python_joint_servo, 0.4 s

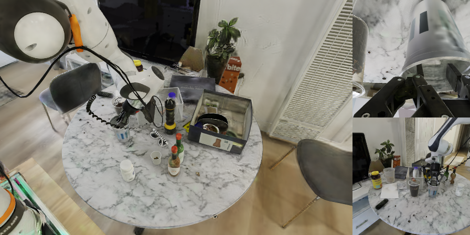R joints -16 33 18 -118 25 126 -145, 477 116 110, -35 48 -81, -81 -58 1, 38. Camera 128 -468 762, 59 41 -70, 59 -81 2
arm.servo_j([-0.286, 0.569, 0.323, -2.063, 0.439, 2.207, -2.529])
arm.gripper.move(0.038)

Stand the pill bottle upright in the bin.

arm.servo_j([-0.301, 0.568, 0.334, -2.064, 0.435, 2.201, -2.521])
